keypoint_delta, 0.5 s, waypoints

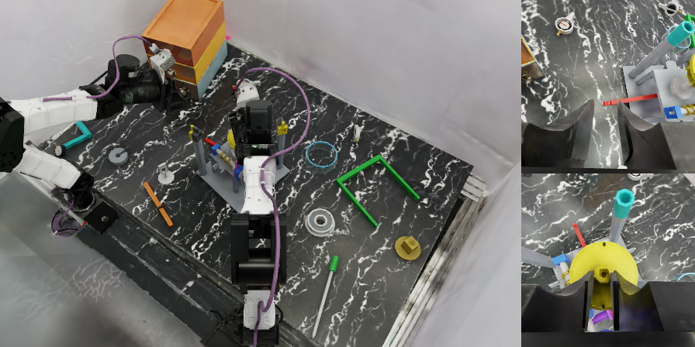R -34 913 689, -26 52 81, 95 -3 32, 22. L -204 931 812, 81 38 44, 56 -27 -78, 30. Camera 1105, 1 85 53, 100 -1 0

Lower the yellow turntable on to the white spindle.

R493511502511498503469500490 L500500499501500498496503504
